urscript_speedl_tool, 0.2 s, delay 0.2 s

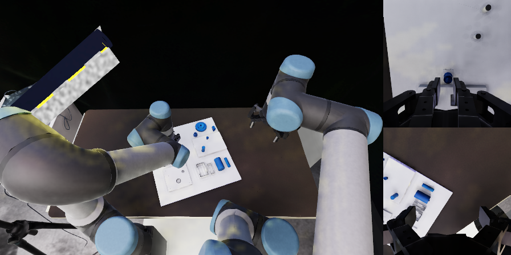R 251 625 414, -3 100 -1, 76 1 -66, 85. L -125 876 494, -1 100 0, 95 1 31, 19. Camera 934, -1 82 57, 100 1 0

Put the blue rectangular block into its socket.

speedl(in_tool([0.000, 0.000, 0.000, 0.00, 0.00, 0.00]), a=5) # right
rq_move(0) # right
speedl(in_tool([0.000, 0.000, 0.000, 0.00, 0.00, 0.00]), a=5) # left
rq_move(198) # left
